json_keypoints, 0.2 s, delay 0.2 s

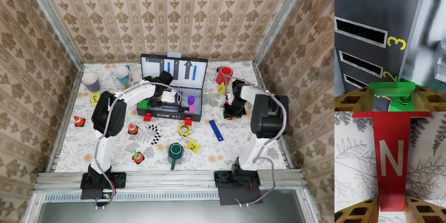R 319 -331 14, -1 0 -100, 1 -100 0, 23. L 406 73 62, 36 10 -93, -93 -4 -37, 35. Camera -159 8 901, 51 0 -86, -1 -100 -1
{"right": {"points": [319.3, -330.4, 134.0, 318.4, -309.0, 14.0, 318.8, -352.3, 14.1]}, "left": {"points": [362.2, 61.2, 173.0, 380.1, 71.7, 51.6, 431.1, 73.9, 71.8]}}

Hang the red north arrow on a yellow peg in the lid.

{"right": {"points": [319.3, -330.4, 134.0, 318.4, -313.3, 14.0, 318.7, -348.0, 14.1]}, "left": {"points": [362.1, 73.4, 166.7, 385.3, 83.7, 47.4, 426.4, 85.3, 63.7]}}
